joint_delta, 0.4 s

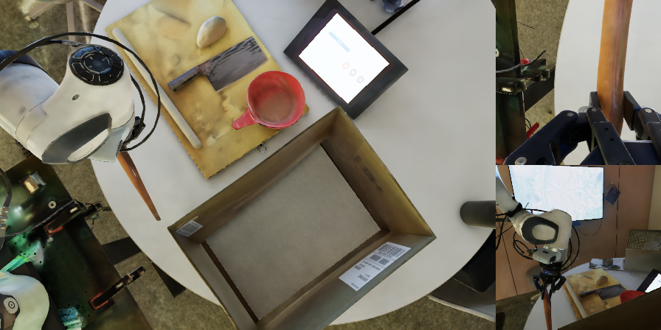R joints 20 10 2 -134 7 129 103, 397 183 183, -29 -2 -96, 96 4 -29, 27. Camera 555 -66 933, 11 7 -99, 85 -53 5

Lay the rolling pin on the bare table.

R495601510521532587481474
